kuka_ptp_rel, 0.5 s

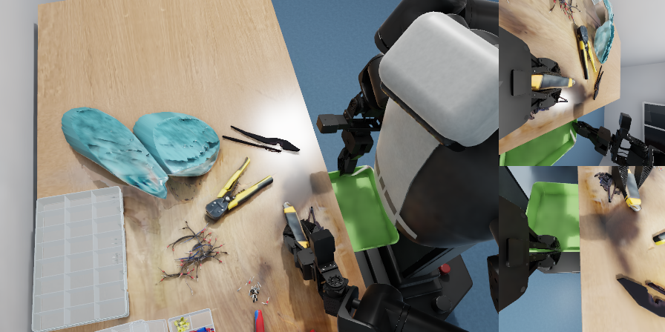R joints 63 -2 -11 -135 -6 56 23, 27 -221 -57, 21 27 -94, -1 -96 -27, 2. L joints 13 27 -35 -108 -12 11 -44, 217 -72 14, 7 -86 -51, -100 -8 -1, 31. Camera 415 264 1102, -10 -44 -89, -98 22 0

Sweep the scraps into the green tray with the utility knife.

R: GRIP(0.0)
L: PTP_REL {A1 5.31, A2 1.18, A3 -1.66, A4 -3.28, A5 -2.50, A6 -0.46, A7 3.57}
L: GRIP(0.0)
